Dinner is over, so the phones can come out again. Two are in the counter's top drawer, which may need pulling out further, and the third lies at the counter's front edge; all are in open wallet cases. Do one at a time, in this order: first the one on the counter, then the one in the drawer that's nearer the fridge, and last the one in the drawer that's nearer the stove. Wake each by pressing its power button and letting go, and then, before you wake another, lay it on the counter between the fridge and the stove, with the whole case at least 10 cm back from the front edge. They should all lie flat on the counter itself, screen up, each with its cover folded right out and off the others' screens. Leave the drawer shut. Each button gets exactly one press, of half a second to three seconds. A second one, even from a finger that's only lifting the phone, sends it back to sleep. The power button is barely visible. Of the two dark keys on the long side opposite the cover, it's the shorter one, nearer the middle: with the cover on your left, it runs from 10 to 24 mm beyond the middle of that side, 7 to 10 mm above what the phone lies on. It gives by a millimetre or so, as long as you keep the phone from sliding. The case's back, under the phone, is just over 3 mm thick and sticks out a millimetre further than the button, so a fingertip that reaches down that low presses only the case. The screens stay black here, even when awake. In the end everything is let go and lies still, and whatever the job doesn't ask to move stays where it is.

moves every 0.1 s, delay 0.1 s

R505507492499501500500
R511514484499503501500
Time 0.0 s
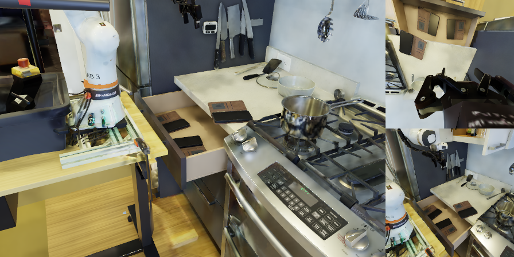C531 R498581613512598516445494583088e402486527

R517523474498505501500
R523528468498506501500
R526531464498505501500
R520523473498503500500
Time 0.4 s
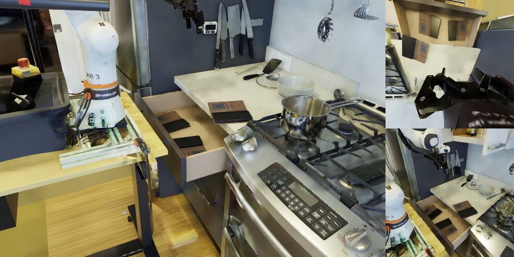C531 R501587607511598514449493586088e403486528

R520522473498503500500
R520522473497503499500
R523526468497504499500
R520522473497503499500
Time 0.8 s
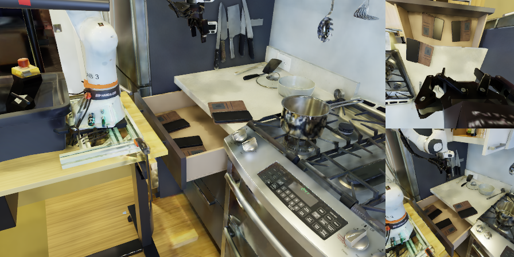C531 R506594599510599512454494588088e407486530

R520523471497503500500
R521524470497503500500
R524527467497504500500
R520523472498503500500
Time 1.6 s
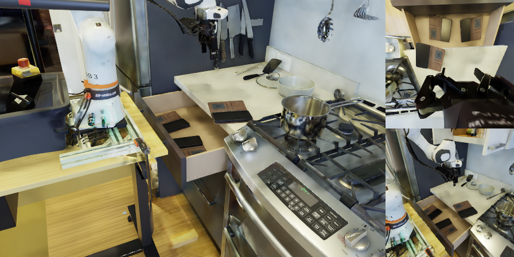C531 R517608583508599508463496593088e417486534

R521523472498503501500
R523524471498503500500
R526526468497503501500
R523521473497502501500
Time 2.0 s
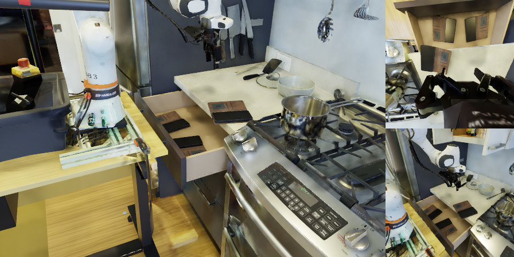C531 R521616575507600506468497595088e424486535

R525523473497503501500
R527524472498503501500
R529527469498504501500
R525522474498502501500
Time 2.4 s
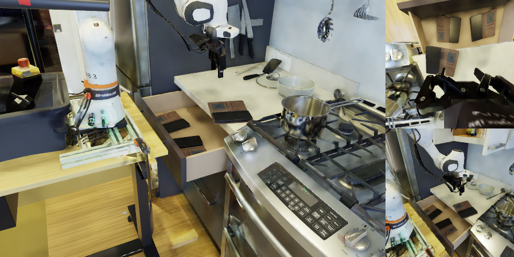C531 R526623567505600504473498596088e431488537

R526523473498503501500
R526524473498503501500
R528527469498504501500
R524522474498503501500
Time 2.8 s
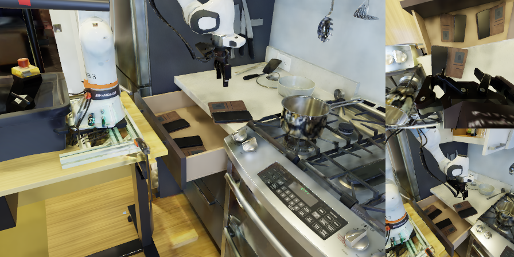C531 R531630559504600502477499597088e439491538

R525524473498503501500
R526525473499503501500
R528528470499504501500
R524522476499503501500
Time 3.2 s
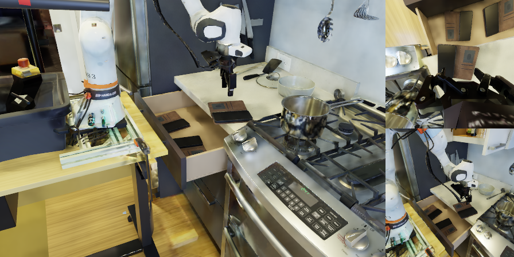C531 R536637551502600500481501598088e448494539

R523525478500503501500
R522526482500503501500
R518521487
R516522489
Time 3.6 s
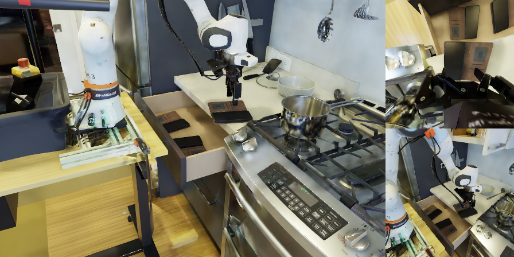C531 R541644544500600498485502599088e455498539

R514521493
R512520494
R510515496
R509513498
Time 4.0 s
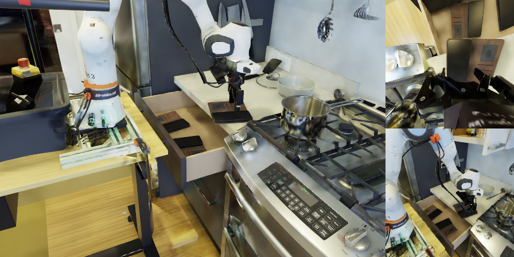C531 R543650541500600497486503599088e460502540

R508511499
R507510500
R507510501
R506510501
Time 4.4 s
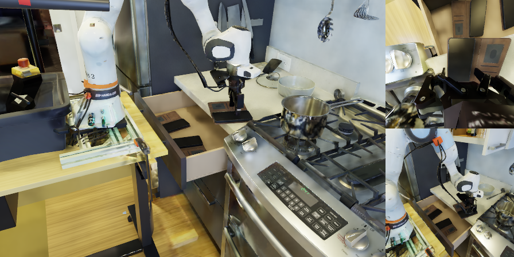C531 R543654541500600497486503599088e463504540

R507510501
R506509501
R507506501
R507504501
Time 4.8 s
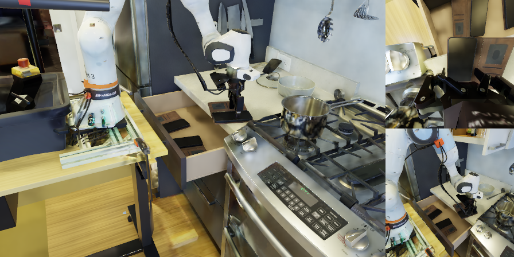C531 R543656541500600497486503599088e465506540

R507502501
R506500501
R506500501
R506500501
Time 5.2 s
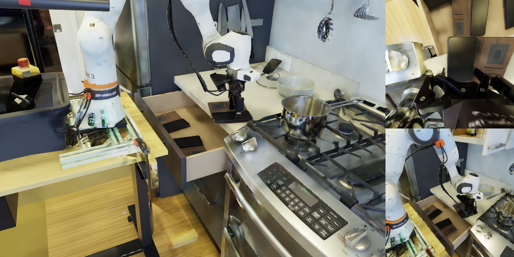C531 R543657541500600497486503599088e465506541

R505500501
R503501500
hold
hold
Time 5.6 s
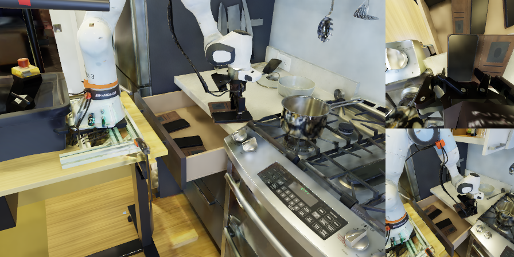C531 R545657541500600499486502599088e466506540

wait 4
R500502501
R500505501
R499508501
R499510501
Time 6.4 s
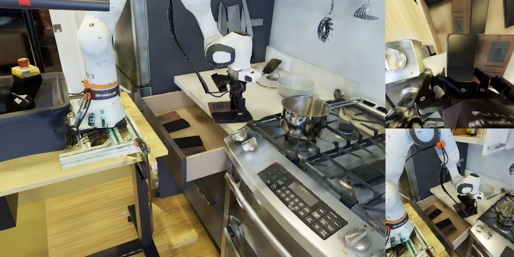C531 R545658541500600499485501599088e466507540

R500510501
R500507501
R501504500
hold
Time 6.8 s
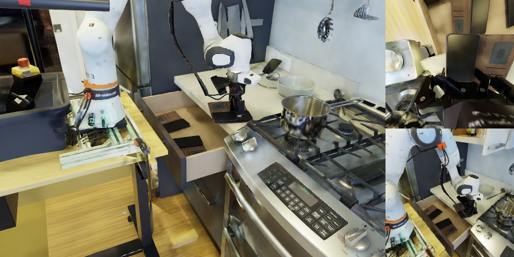C531 R544660541500600499485501599088e468508540

hold
hold
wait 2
R500500500500501501474
R500500500500501501474
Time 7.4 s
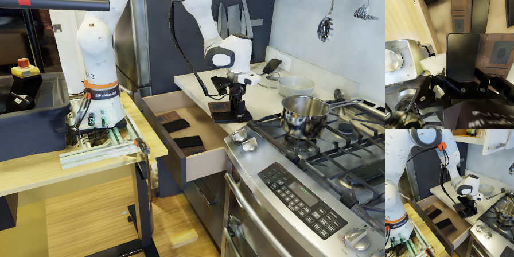C531 R545660541501600499485501599087e468508540

R500500500500501501477
R498499501499501501484
R498499500499501501484
R498499500499501501484
R498499500
R498499500
R498499500
R498499500
R498499500
R498499500
R498499500
R498499500
R498499500
R498499500
R498499500499501501514
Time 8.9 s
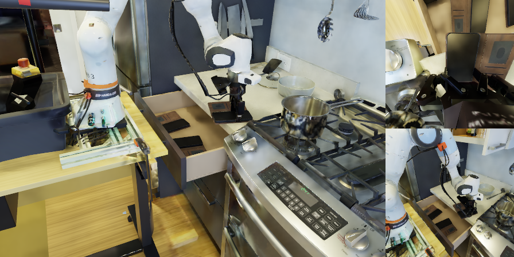C531 R545660542501600499486501599078e468508540

R498499500499501501511
R498499500499501501511
hold
hold
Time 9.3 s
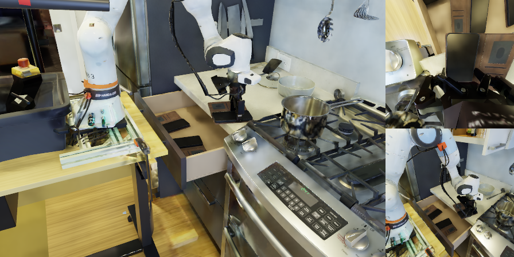C531 R544660542500600498486502599089e468508541

hold
hold
hold
hold
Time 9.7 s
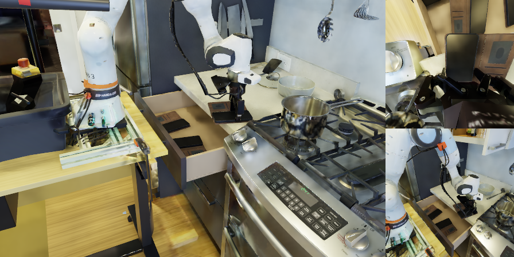C531 R544660542500600498487502599089e468508541

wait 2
R495499499
R491499498
R488499498
R485499497
R484498497
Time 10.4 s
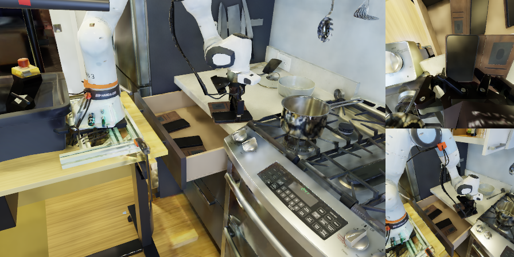C531 R543661542499600498486502599089e468508541

R484496497
R484495497
R487494498
R490494498501499497500
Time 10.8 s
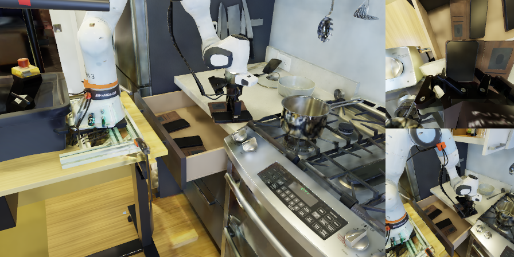C531 R540661541497600498487502599089e467508541

R493495499501499497500
R495495499501499497500
R495495499501499497500
R496495499
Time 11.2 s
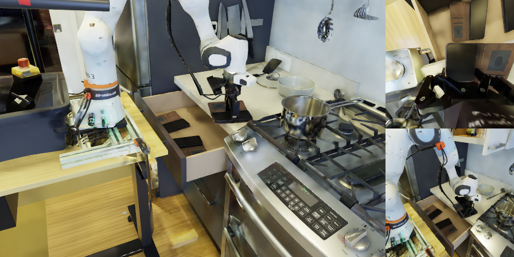C531 R539661541498600498487502599089e466507541

R496496499
R497497500
R498498501
hold
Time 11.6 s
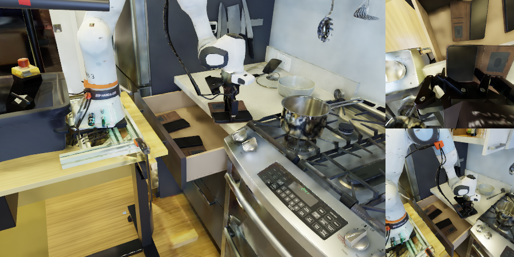C531 R538660540500600498486502599089e465506540

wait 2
R501501500
R501501500
R501501500
R501501500
R501501500
R501501500
R501501500
R501501500
R501501500
R501501500
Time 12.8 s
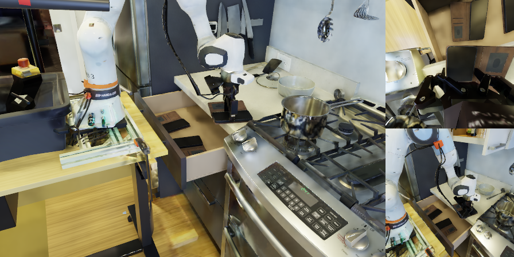C531 R538660541500600499486501599089e465505540

R501501500
R501501500
R501501500
R501501500
R501503500
R501505500
R501505500
R502504500
R502504501
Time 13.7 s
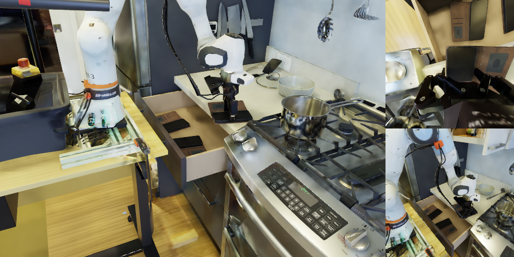C531 R537660540500600499486501599089e465505540

R503503501
R502503501
R502502501
hold
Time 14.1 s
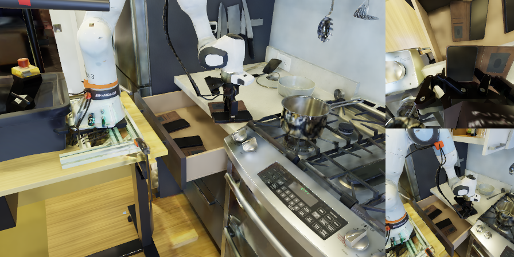C531 R538660541500600499486501599089e465506540

hold
hold
hold
hold
R499499500500500500473
